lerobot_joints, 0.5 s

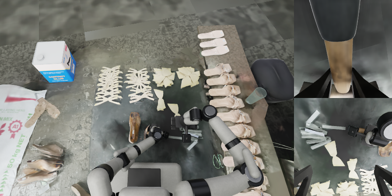R joints -58 70 -48 -112 -15 -60 -82, 365 -211 400, -2 2 -100, 2 100 2, 89. L joints -15 -9 -55 -59 -76 40 -76, 415 -59 32, 2 16 -99, -97 26 2, 27. Camera 80 7 1387, 43 -2 -90, 0 -100 2
{"right_j1.pos": -58.4, "right_j2.pos": 70.5, "right_j3.pos": -48.4, "right_j4.pos": -112.2, "right_j5.pos": -14.6, "right_j6.pos": -59.9, "right_j7.pos": -82.0, "right_grip.pos": 99, "left_j1.pos": -14.8, "left_j2.pos": -9.1, "left_j3.pos": -55.5, "left_j4.pos": -58.7, "left_j5.pos": -75.6, "left_j6.pos": 39.8, "left_j7.pos": -75.6, "left_grip.pos": 30}

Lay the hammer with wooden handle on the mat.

{"right_j1.pos": -58.4, "right_j2.pos": 70.5, "right_j3.pos": -48.4, "right_j4.pos": -112.2, "right_j5.pos": -14.6, "right_j6.pos": -59.9, "right_j7.pos": -82.0, "right_grip.pos": 99, "left_j1.pos": -18.2, "left_j2.pos": -2.9, "left_j3.pos": -58.5, "left_j4.pos": -69.0, "left_j5.pos": -74.1, "left_j6.pos": 42.8, "left_j7.pos": -81.0, "left_grip.pos": 0}
